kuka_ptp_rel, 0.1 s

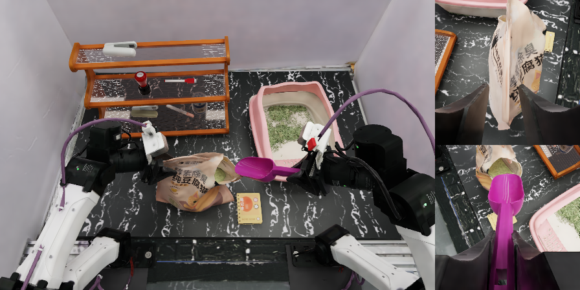R joints 29 45 78 -67 -30 -19, 117 -156 332, 40 77 -50, 90 -44 5, 21. L joints -13 51 53 -42 52 37, 191 139 232, 28 -87 -41, -96 -28 -4, 40. Camera -166 10 934, 51 1 -86, 0 -100 -1

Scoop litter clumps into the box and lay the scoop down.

R: PTP_REL {A1 0.19, A2 -0.22, A3 0.11, A4 0.37, A5 -0.45, A6 0.12}
R: GRIP(0.0)
L: PTP_REL {A1 2.06, A2 -2.02, A3 -3.97, A4 6.14, A5 3.09, A6 -3.36}
L: GRIP(41.2)
